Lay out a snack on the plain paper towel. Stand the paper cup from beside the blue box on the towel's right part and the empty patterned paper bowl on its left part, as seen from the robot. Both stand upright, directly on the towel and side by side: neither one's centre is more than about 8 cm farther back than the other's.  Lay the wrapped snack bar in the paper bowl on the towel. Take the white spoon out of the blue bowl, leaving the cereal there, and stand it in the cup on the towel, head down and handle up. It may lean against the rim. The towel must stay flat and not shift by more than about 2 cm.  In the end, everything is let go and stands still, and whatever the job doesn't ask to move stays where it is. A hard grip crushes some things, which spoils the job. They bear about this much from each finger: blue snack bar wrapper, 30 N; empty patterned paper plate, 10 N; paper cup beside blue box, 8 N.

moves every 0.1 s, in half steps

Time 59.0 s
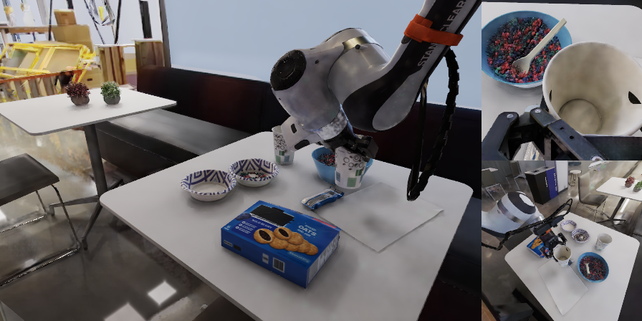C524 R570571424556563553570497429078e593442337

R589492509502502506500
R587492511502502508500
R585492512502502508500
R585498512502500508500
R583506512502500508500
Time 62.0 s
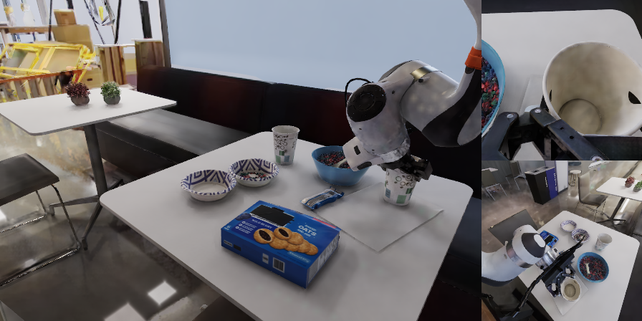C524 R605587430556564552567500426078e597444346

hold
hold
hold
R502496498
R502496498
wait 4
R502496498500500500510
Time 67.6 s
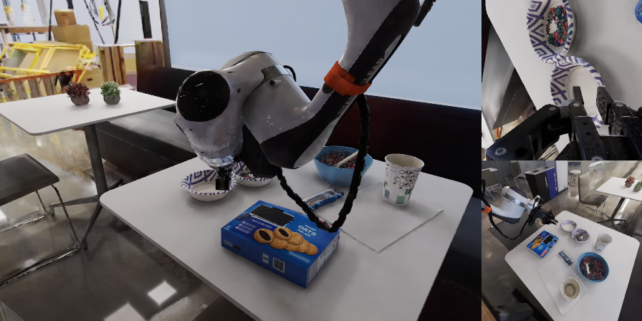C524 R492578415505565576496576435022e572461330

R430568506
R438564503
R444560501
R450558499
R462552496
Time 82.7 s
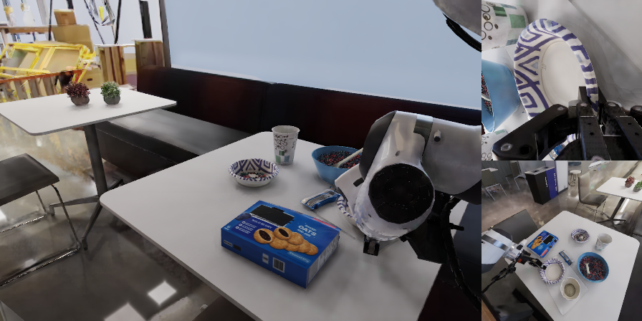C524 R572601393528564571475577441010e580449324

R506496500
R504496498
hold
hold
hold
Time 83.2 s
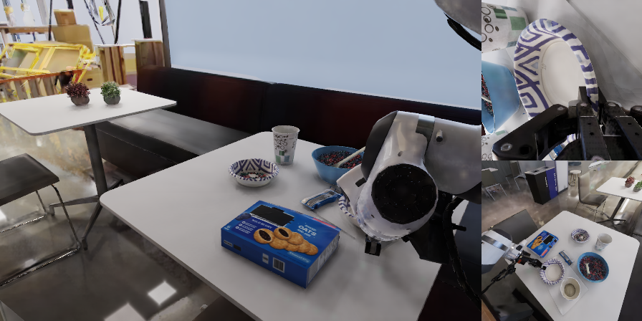C524 R573601393528564571475577441010e580449323

hold
hold
R500498500500500500512
R500498500500500500512
R500498500500500500510
hold
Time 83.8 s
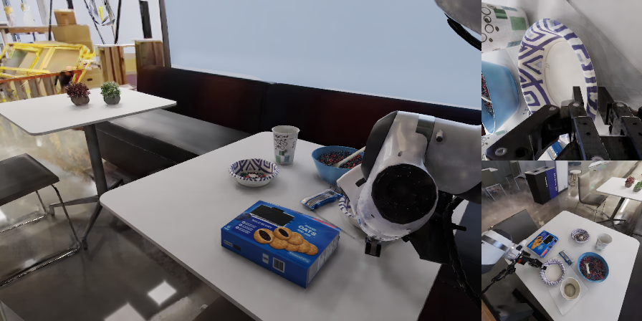C524 R573601392528564571475577441022e580448323

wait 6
R495490490
R491482482
R484460461
R477440441
R479420441
R483408447498498494500
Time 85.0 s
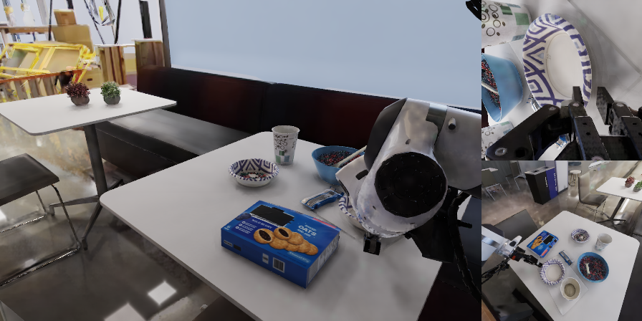C524 R568594386527565571474576441022e586442320

R489420481488490493534
R493438510480482491534
R494462540472474491531
R493484558464466492522
R492496571460462492513
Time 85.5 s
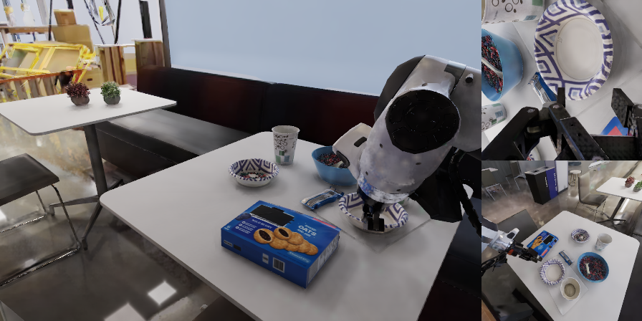C524 R566585389519573565485568428054e598434323

R488502573460460492500
R478504577462458494500
R470504578464456494500
R468506580464456494500
R470512578466458494500
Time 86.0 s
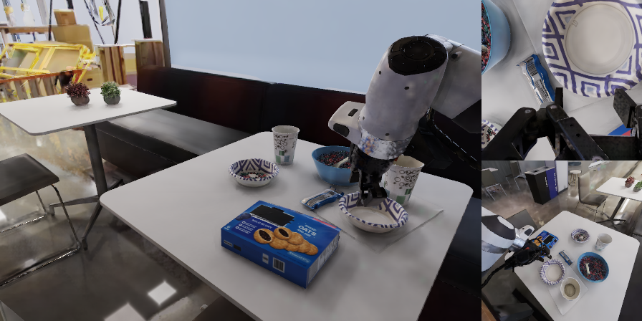C524 R564584401507588547507547412056e603433332

R473518561476468495500
R473522555478470495500
R474526539482476495500
R472526544478474495500
R476522541480478497500
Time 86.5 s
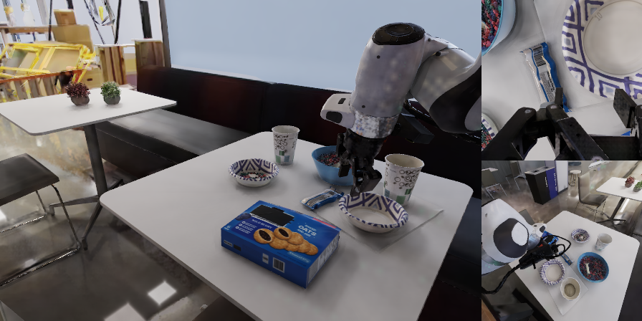C524 R562584409503593536522534409056e606435339

R475522551476474497500
R480522543482478497500
R479524553476474495500
R475526557470468494500
R471526562466466494500
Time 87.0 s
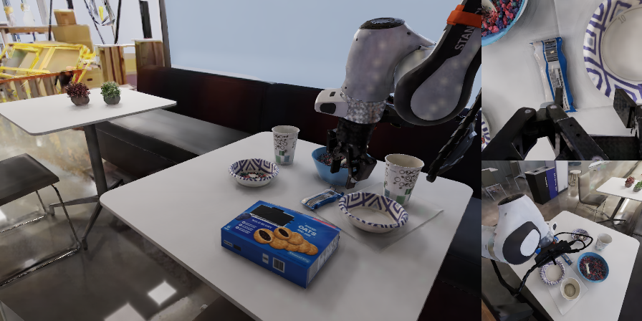C524 R561584417500597523538521410056e612437348

R471524556470472498500
R468530548472476499500
R468534538474478501500
R468534530476480501500
R467532528478484501500
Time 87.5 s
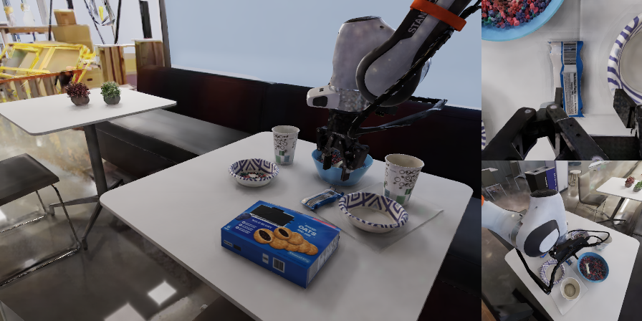C524 R560585425501599510552508415056e616442357

R469530524480488501500
R471532520482490503500
R473534515484492503500
R475536513484494505500
R476534509486496505500
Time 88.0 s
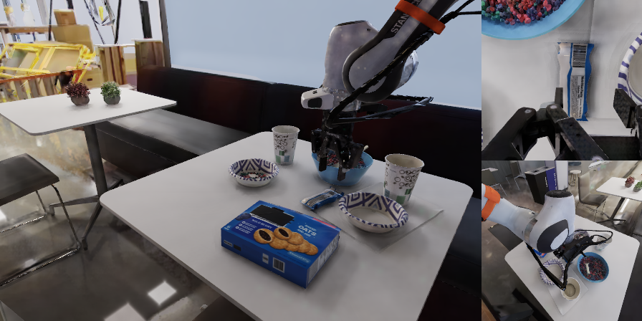C524 R558588429502600505557503418056e616445361

R476528507488498505500
R478524503490500505500
R478520501490500505500
R480518499490500505500
R482516499490500505500
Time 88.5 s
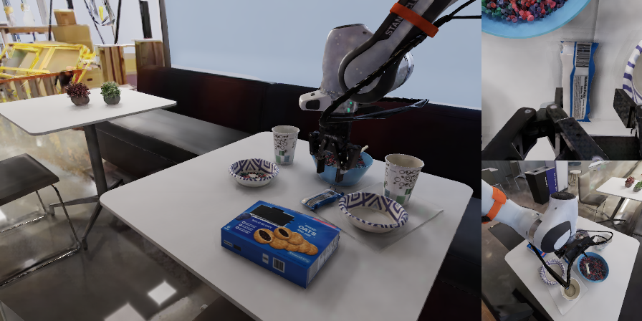C524 R557589429501600502558501418056e616447363

R484516501492500502500
R490512501
R494508500
hold
hold
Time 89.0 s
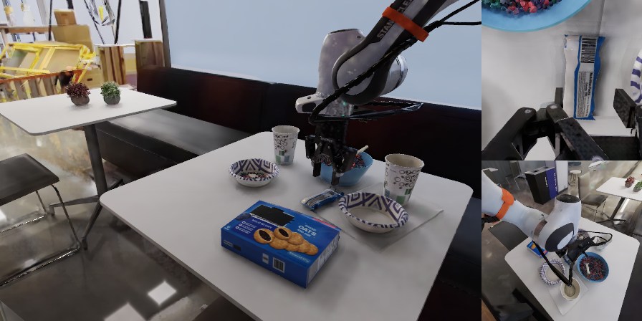C524 R555592429500600499558499418056e616450365

R502496500
R504496498
R504496498
R504496498
R504496498
R504496498
R504496498
R504496498
R502514498
R502534498
R502550500
R500560502
R496562506
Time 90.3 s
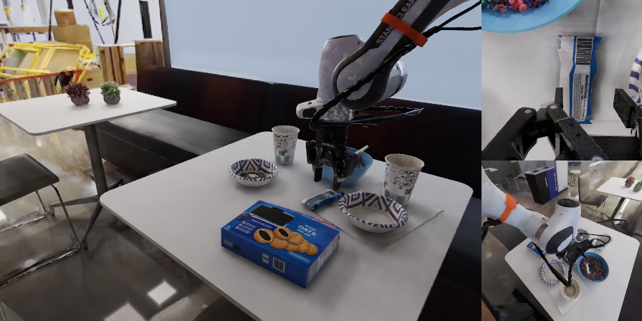C524 R556595428500600497557497418056e615452367

R493554512506500502500
R491546516508500502500
R489540519508500502500
R489538519508500500500
R489536519506502500500
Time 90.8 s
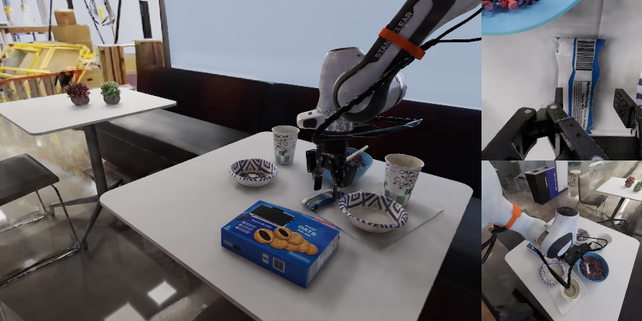C524 R556601427500600497558498418056e614455369

R489538519506502500500
R489538519506502500500
R491532518508502500500
R491528518508502500500
R491522516508502500500
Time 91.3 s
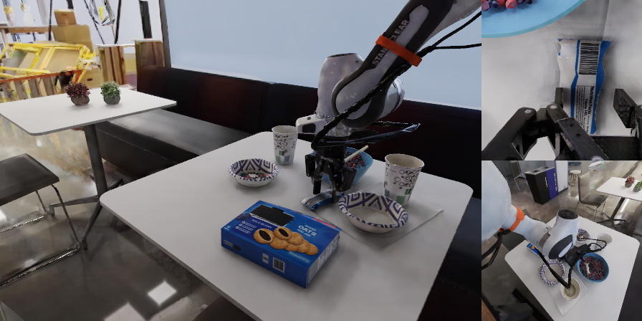C524 R556604428500600497558497419056e613457370

R491518516506502500500
R491518516506502500500
R493518516506502500500
R493516512506502500500
R494514508
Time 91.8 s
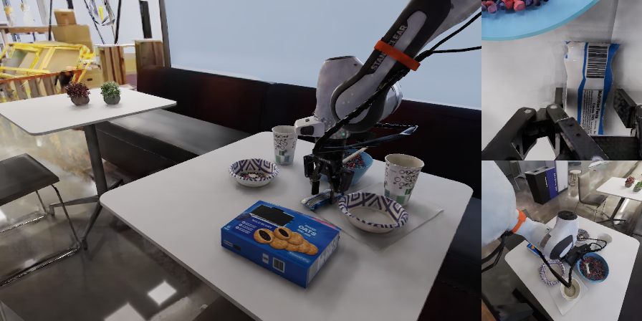C524 R555605429500600499558499418056e612458370

R496508504
hold
hold
R502494500
R502496498
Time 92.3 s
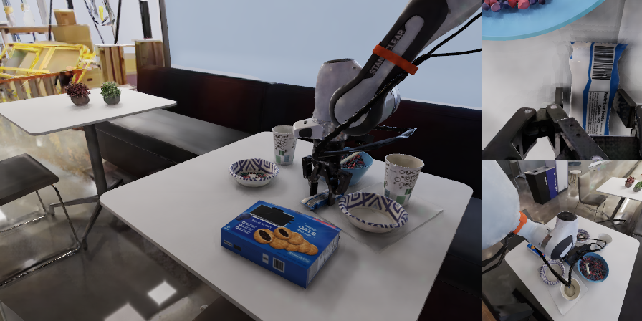C524 R555606430500600500557500418056e611459371

R502496498
R502496498
R502496498
R502496498
R502496498
R502496498
R502496498500500500487
R502496498500500500487
R502496498500500500490
R504498496
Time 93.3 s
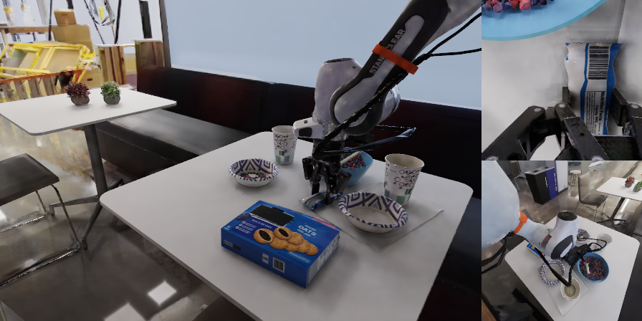C524 R555606430500600500557500418044e611459371

R504498496
R504498496
R504498496
R504498496
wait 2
R500484500
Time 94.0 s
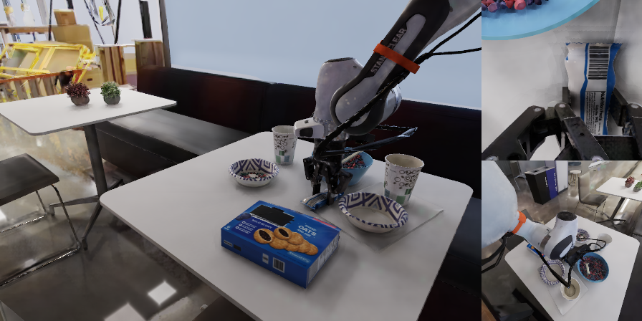C524 R555606429500600500557500418044e612458370

R498468502
R498438500
R498410498
R500408492
R499416488
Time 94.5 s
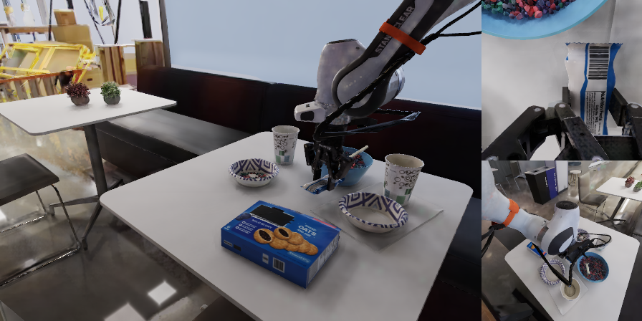C524 R555595432500600503557502418044e614452367

R499446484
R499474484494498500500
R499494484492498502500
R497502488492498502500
R495502490492498502500
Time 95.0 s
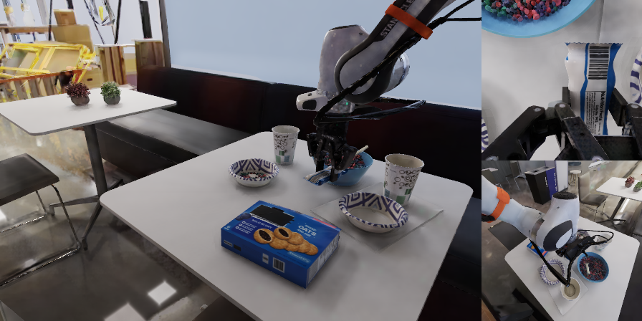C524 R556590430501600502556501417044e615448364

R494500492494496502500
R492500494494496502500
R494500498
R496500502
R496502506
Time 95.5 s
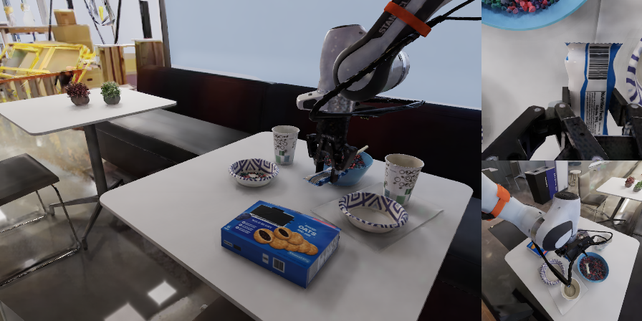C524 R555589429500600500558500418044e616448364

R496502506
R496502504
R496504504
R496504502
R496506502
R498506500
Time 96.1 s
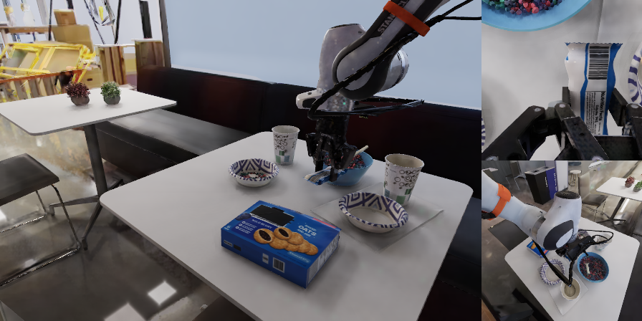C524 R555589430500600500558500418044e616449364

R498504500
hold
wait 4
R511500489504504496500
R525498481505508490500
R546498464511512483500
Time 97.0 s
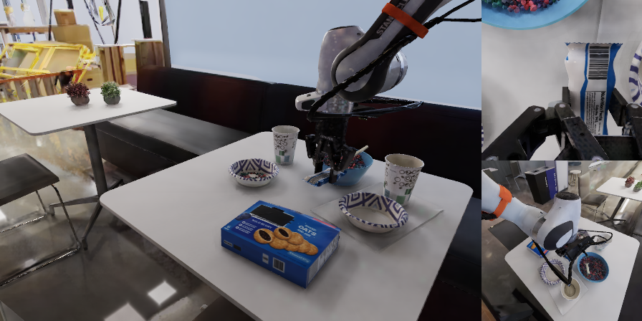C524 R555590429501600499557499418044e615449364

R566496451515516477500
R579488442519518473500
R585480437521520473500
R585476437521520475500
R587476437521520475500
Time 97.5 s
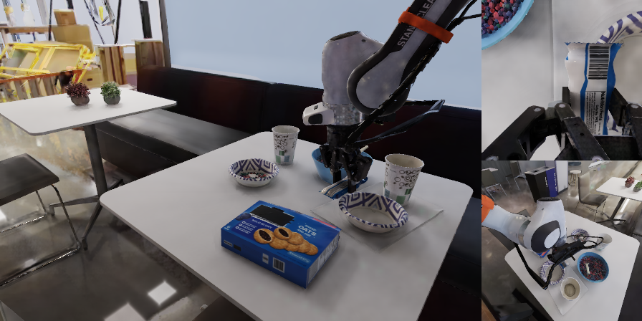C524 R566592419517598505548496413044e611444357

R587486437521520477500
R583492440519518479500
R566494453515514485500
R552502463512510491500
R543508472510506495500
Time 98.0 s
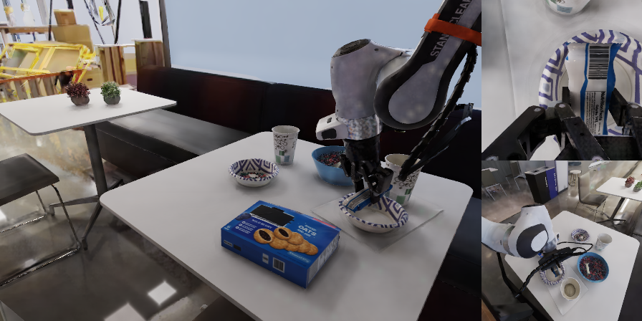C524 R577593411529595510541497409044e609441352

R537512478508506498500
R529514480508504500500
R521510485508504500500
R515512487508502502500
R509514489506502502500
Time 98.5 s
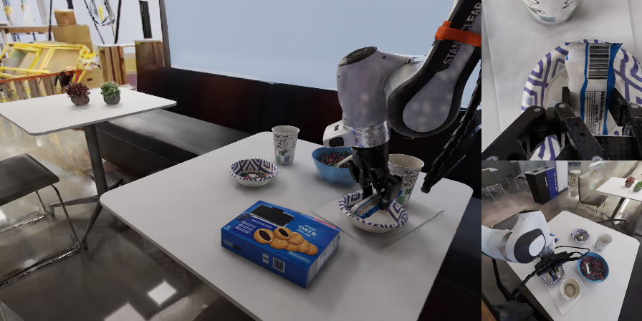C524 R581596408531594511540498408044e609441352

R510518491506502502500
R508520494504502502500
R508522494506502504500
R506516496506502504500
R506510498506502504500
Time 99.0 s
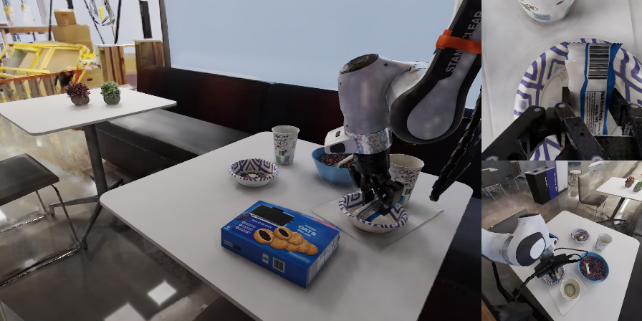C524 R582599408531594511539498408044e608442353

R504506496
R504502498
R504500498
R504500498
R504500496
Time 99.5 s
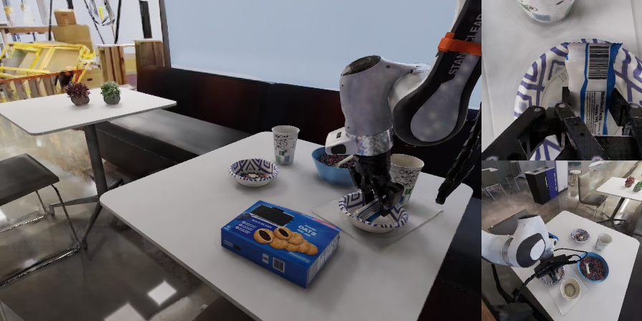C524 R582599408530595512539500408044e607443353

R504500494
R502498496
R500496498
R500494500
R500494502
R500494502
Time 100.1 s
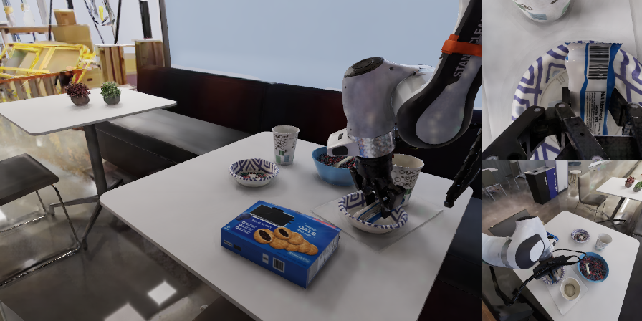C524 R582600407530595513539501408044e607442353

R500494500500498500513
R502496500500498500513
R502498500500498498511
hold
hold
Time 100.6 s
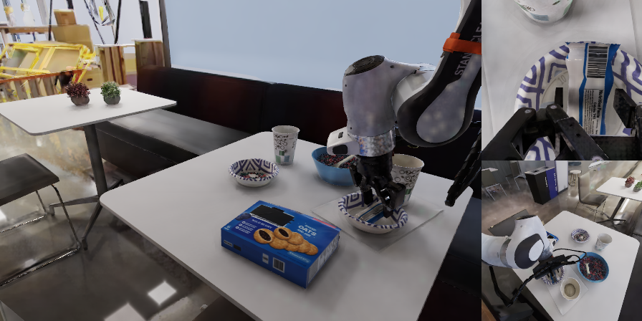C524 R582599407530595514539501408056e607442352

hold
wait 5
R496482498
R488462495
R478422499498506502500
R470386500498510506500
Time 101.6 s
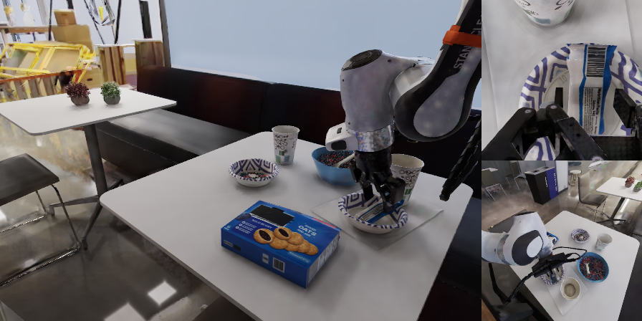C524 R581594408531594514538501407056e609440350

R477374519497524512500
R490376541497534518500
R507394560497542522500
R516412573497544524500
R514438579497544522487
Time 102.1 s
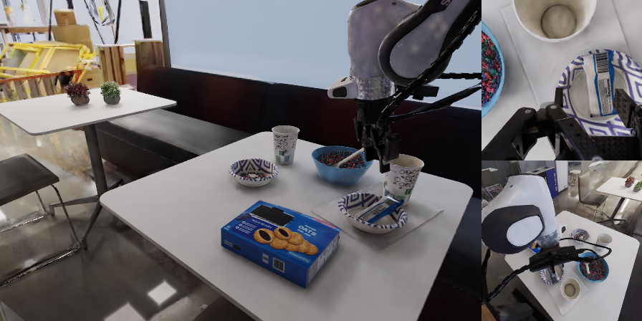C524 R581574417523597508516505401055e617432342

R510456584495542522487
R505474588495538520489
R505484592495538520500
R503494598497536520500
R503500602495536520500
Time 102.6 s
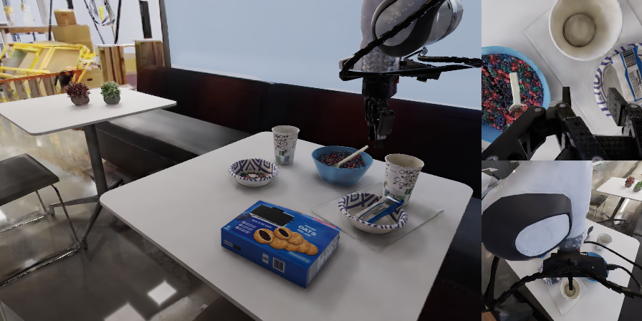C524 R584566431513599504490505401043e621432345

R506504606495536520500
R506504608495536520500
R503520604497534518500
R501538598497532518500
R498540572497522512500
